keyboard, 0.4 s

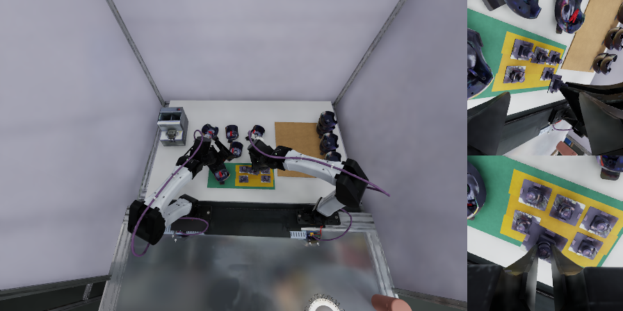R 74 852 388, -30 86 42, 94 18 29, 15. L -57 817 410, 53 68 50, 62 -72 33, 81. Camera 966, -3 88 47, 100 3 0

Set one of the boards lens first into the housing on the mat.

R> d7 r24 w18 k17 e14 j14 x15 L> d20 r18 w3 i8 e1 l17 x1
